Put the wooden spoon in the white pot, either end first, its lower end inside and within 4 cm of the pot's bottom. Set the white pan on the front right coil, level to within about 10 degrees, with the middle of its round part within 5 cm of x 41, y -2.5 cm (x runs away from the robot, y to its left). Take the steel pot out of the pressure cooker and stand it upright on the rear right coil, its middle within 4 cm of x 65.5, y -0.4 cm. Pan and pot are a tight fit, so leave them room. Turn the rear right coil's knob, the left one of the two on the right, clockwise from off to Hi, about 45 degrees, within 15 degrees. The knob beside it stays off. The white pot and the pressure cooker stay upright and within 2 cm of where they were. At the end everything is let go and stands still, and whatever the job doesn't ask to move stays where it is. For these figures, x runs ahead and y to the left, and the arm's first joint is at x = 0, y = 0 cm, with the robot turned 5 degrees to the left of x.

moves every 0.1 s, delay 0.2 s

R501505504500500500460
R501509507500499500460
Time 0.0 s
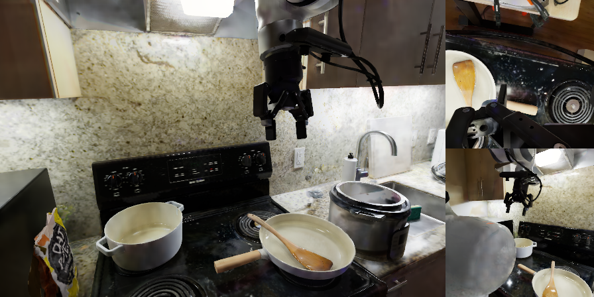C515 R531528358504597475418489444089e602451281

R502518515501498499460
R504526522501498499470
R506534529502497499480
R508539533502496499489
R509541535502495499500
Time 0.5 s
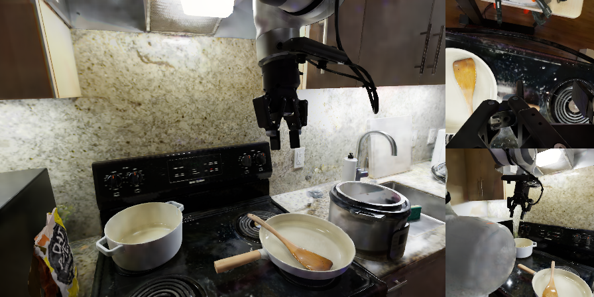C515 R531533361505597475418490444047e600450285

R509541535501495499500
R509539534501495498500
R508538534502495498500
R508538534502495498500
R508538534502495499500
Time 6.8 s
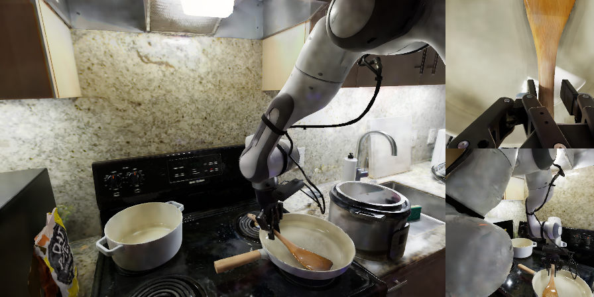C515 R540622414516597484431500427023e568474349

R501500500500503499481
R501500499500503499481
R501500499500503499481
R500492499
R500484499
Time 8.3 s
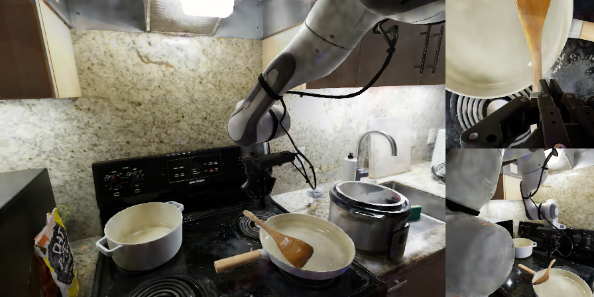C515 R527592417511599488409505459001e571464337

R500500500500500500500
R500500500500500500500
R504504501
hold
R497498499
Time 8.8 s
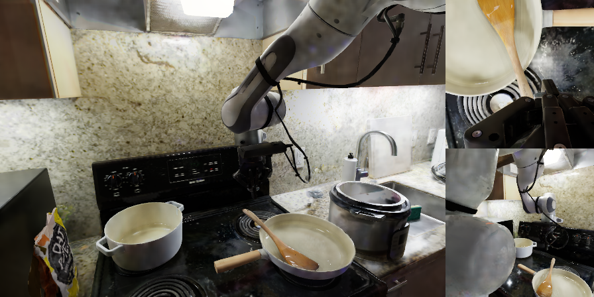C515 R524587417509599490404506472000e571462333

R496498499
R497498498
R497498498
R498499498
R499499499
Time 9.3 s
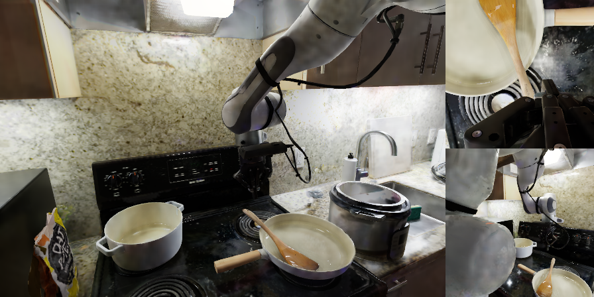C515 R523587417509599490404506472000e571462334

hold
hold
hold
hold
hold
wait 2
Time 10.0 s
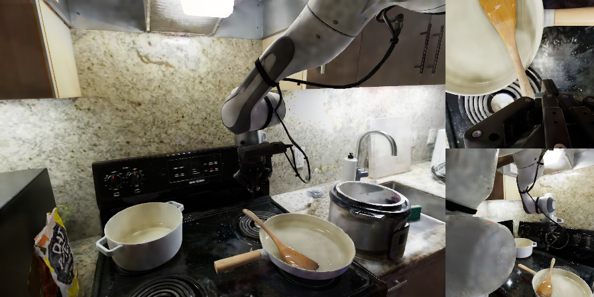C515 R523587417509599490404506472000e571462333

hold
hold
hold
R504503498499497500535
R508508497498493500535
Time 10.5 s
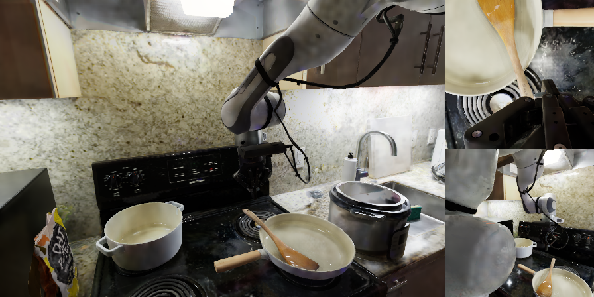C515 R523587417509599490404505472000e571462334

R516517495496487500532
R522524493495484500523
R521524493495487500514
R520525495496488500500
R516523496496488500500
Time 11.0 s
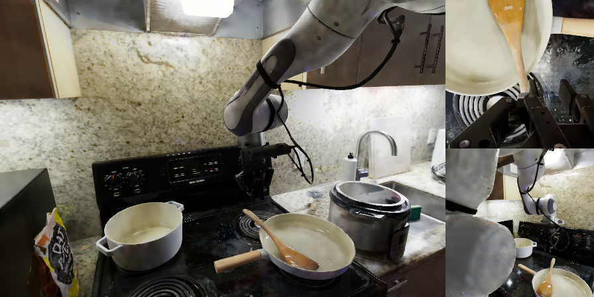C515 R527590415510599487409504458035e571462334

R514521496497489501500
R512519497497490500500
R511517497498492500500
R508513498499494500500
R507513498499495500500
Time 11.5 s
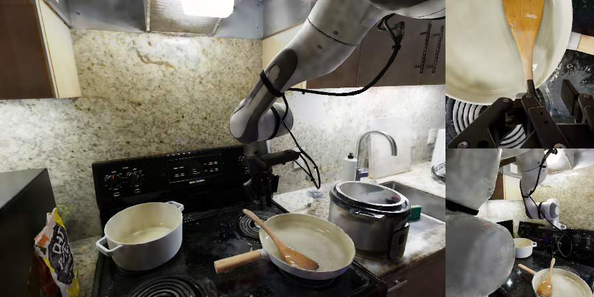C515 R532596414511598484415501447035e571463336

R508512498499495500500
R508513498499494500500
R509514498498494500500
R507513499499495500500
R505511499499497499500
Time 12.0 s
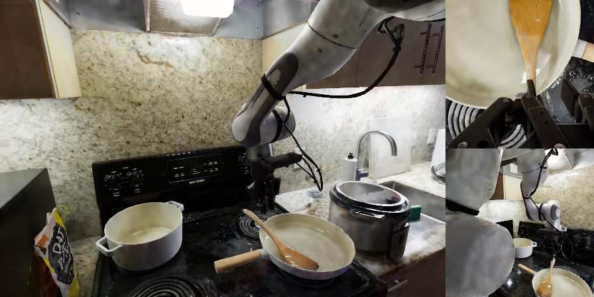C515 R534598413512598483419500441035e571464337

R504508500
R503507500
R503506500
R503506500
R503506501
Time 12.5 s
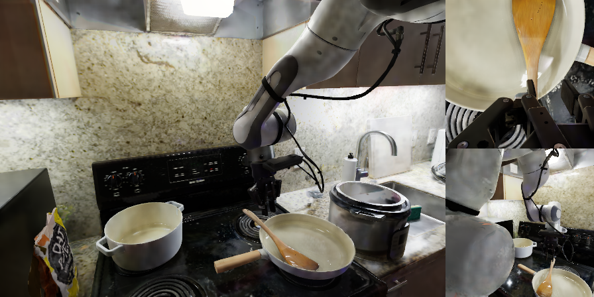C515 R535599413512598482420499440035e571465338

R503504501
R502503501
hold
hold
hold
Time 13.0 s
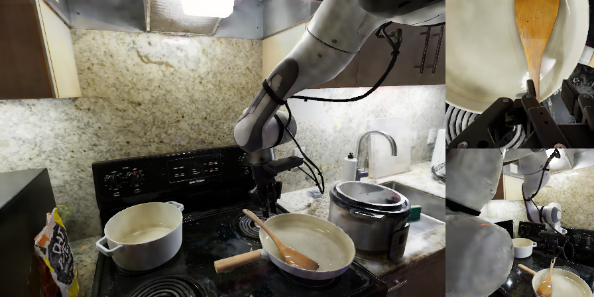C515 R536601413513598482421499439035e571465339

hold
R500505500
R500511501501501500500
R501523501
R502533501501500500500
R502529501
R502529501
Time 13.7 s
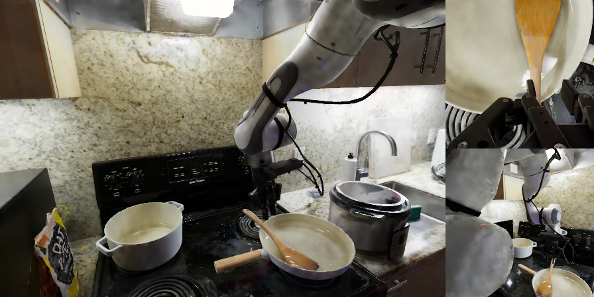C515 R535605413512598484421500439035e571467341

R502526502
R501523502
R501519502
R501517502
R500514503
